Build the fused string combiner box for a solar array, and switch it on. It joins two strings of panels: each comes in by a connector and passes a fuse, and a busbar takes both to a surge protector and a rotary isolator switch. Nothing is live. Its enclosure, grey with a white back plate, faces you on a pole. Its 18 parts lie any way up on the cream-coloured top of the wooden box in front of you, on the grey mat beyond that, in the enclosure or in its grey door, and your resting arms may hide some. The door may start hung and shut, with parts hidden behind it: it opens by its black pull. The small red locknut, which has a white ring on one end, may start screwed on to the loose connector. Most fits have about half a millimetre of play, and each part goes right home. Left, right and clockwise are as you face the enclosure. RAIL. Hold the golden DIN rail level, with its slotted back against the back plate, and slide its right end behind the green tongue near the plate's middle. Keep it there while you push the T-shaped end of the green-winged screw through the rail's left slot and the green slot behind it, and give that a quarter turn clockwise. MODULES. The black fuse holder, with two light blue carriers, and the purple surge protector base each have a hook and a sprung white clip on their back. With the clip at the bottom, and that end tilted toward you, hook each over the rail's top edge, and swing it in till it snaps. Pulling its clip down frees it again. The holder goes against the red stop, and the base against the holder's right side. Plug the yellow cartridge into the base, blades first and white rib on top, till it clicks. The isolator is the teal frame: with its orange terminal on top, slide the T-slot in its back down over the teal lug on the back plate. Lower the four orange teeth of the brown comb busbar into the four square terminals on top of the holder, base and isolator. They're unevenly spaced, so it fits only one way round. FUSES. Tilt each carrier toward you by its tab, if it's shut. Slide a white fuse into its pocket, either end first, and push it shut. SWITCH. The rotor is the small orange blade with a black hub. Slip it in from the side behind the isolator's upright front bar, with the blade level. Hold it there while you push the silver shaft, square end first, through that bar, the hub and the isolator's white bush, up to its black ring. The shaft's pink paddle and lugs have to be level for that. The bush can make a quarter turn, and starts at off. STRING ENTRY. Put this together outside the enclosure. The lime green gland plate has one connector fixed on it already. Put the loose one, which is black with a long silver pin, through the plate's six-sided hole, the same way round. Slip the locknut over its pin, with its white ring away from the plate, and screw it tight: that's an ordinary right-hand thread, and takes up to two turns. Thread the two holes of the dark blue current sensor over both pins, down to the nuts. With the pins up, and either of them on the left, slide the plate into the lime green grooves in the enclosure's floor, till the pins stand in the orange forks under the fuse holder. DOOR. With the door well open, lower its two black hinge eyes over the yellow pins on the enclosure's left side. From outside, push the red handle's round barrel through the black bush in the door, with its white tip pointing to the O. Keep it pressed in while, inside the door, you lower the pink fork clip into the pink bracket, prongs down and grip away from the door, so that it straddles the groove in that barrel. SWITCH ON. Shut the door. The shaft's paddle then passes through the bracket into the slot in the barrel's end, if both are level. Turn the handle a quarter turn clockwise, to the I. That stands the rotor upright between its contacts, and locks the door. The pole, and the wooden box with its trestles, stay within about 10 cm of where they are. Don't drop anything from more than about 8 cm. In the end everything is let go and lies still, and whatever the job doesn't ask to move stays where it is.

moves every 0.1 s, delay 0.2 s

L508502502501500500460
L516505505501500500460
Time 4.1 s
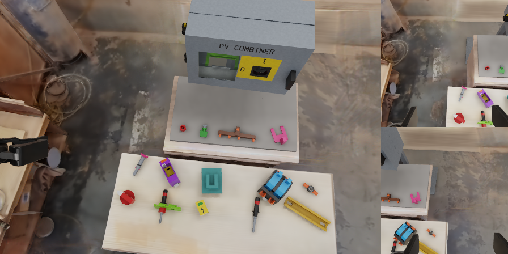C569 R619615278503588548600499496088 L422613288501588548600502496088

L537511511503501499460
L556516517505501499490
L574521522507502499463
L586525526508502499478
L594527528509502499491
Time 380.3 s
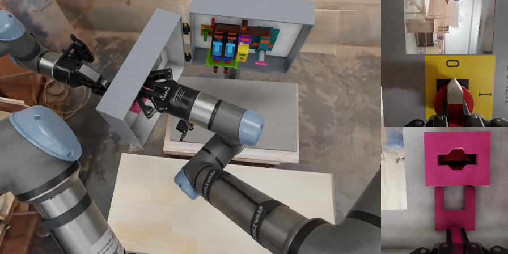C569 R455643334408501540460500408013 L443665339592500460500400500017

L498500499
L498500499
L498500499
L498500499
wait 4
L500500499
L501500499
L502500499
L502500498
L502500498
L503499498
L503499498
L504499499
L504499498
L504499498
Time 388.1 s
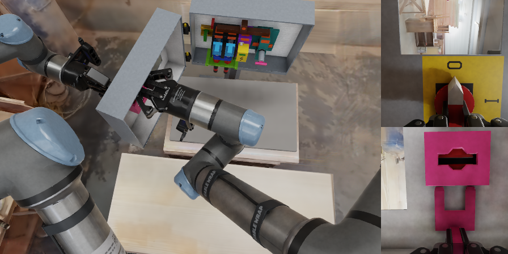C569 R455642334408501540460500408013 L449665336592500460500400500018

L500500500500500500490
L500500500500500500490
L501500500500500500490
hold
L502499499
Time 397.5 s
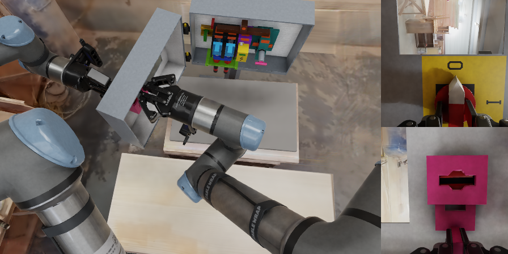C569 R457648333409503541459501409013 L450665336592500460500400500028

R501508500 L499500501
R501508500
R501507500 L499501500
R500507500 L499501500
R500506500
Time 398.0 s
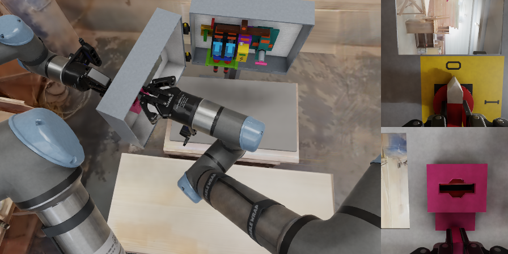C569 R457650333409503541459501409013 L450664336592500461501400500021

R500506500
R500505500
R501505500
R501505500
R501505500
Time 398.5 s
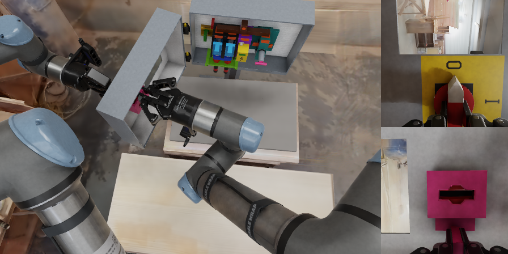C569 R457652333409503541459501409013 L449665336592500460500400500021

R501505500
R500505500
R500505500
R500505500
R500504500
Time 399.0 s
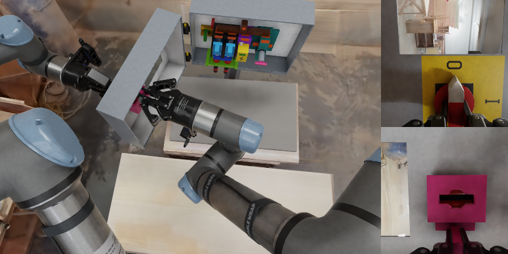C569 R457653333409503541459501409013 L449665336592500460500400500021

R500505500
R500505500
R501504500
R501504500
R501503500
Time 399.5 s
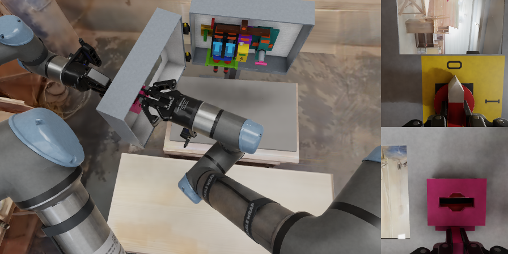C569 R457654333409503541459501409013 L449665336592500460500400500021

R500502500
hold
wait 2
R500501500499499500514
R501501500499500500508
R500501500499500500508
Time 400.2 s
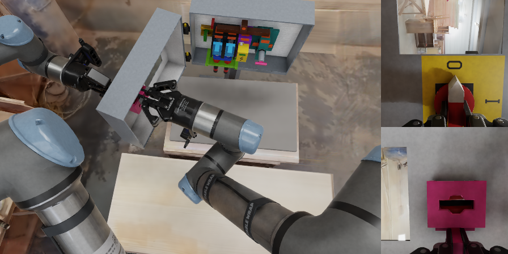C569 R457654333409503541459501409013 L449665336592500460500400500021

R500501500499500500508
R500501500500500500506
hold
hold
hold
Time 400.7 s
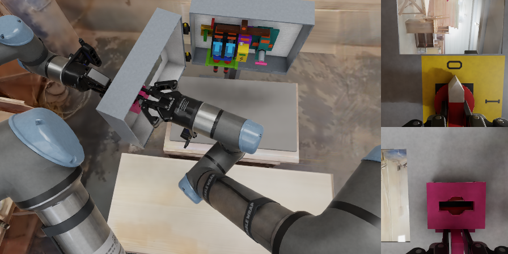C569 R457655333409503541459500409020 L449665336592500460500400500021

hold
R505499498
R510499496
R523499490
R535497484
R546495479501500499500
R555494475502499499500
R566492475510496492500
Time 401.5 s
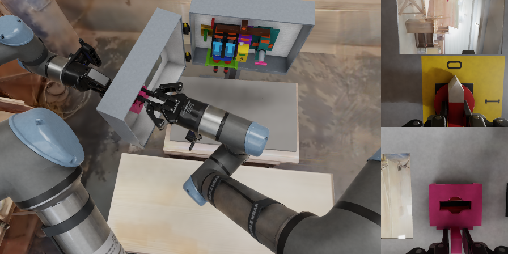C569 R463655331409503541459501409020 L449665336592500460500400500021

R575489475518493485500 L501500500
R583487476527491477500 L502499500
R587485477533489472500 L503499500
R589485478537487469500 L504499499
R589484478538487468500 L504499499
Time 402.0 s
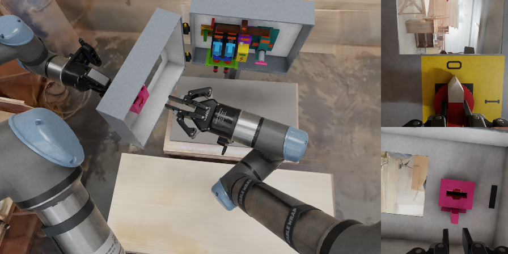C569 R482653325408508537464517408020 L450665336592500460500400500021

R588484479538486468500 L504499498501499500500
R587485479538486469500 L504499497
R586485480538486469500 L507500494501496500500
R586485480537486469500 L510500492501494500500
R585485480537487469500 L515500488500490500500
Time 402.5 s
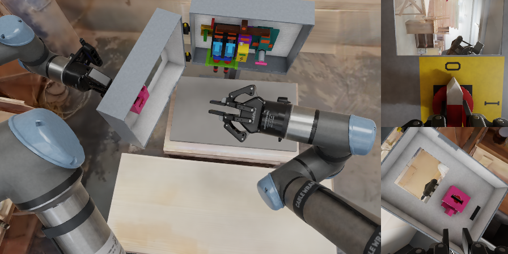C569 R508649319408525532489560421020 L451664335592501461500400500021

R585485480537487469500 L518501485500488500500
R586485480537487469500 L524501482500485500500
R587486480538487468500 L528501479500482500500
R588486479538486468500 L534501478500480500500
R590486479539486467500 L538501476500478499500
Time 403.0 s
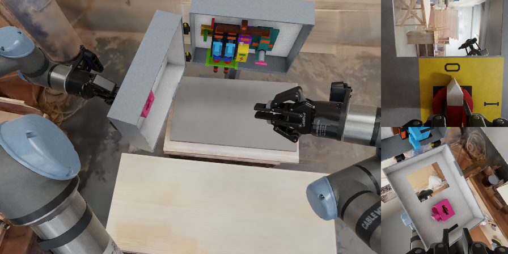C569 R534645314415541533521584451020 L455664332596501470500400499021

R592485479540486466500 L543501477500476499500
R593484479540486465500 L547501477500474499500
R595484479541486465500 L551501479500472500500
R596484479541486464500 L555501480500471500500
R596484479542485464500 L558501484500469500500
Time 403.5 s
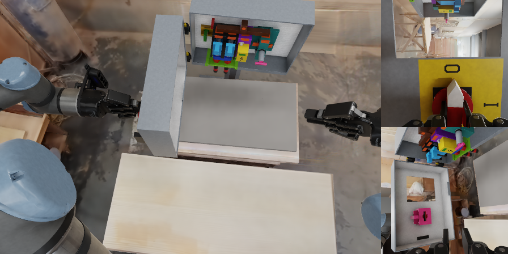C569 R564640309427553542558582497020 L469664325600500496500400499021

R596483479542485464500 L561501486500469500500
R597483479542485464500 L563501491500468500500
R597483479542486464500 L564501494500467500500
R594483479541486465500 L565501499500467500500
R591483480540487466500 L565501503500467500500
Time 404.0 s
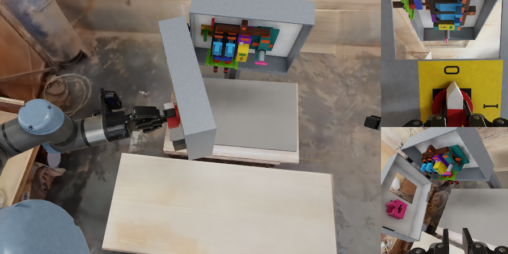C569 R590636304438556555578553534020 L485664321597500525500400499021

R575486483533489471500 L564501508500467500500
R560488486527491477500 L563501511500467500500
R539492490518494485500 L560501515500467500500
R523496494511497491500 L558501518500468499500
R512498497505498495500 L554501521500469499500
